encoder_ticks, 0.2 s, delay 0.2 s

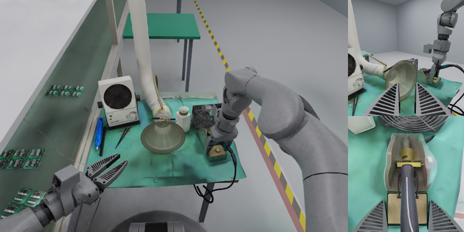R joints 16 -17 -143 -40 132 -62 5, 634 -253 34, 12 2 -99, 20 -98 0, 78. L joints 117 15 -16 -138 -17 23 -43, 468 115 192, 74 -65 -14, -66 -75 0, 29. Camera 14 -24 816, 73 -5 -68, -4 -100 3
2231,1857,416,1596,3554,1340,2106,78,3378,2221,1860,480,1857,2312,1557,29

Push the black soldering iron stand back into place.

2213,1882,414,1647,3535,1322,2138,75,3378,2221,1860,480,1857,2312,1557,30
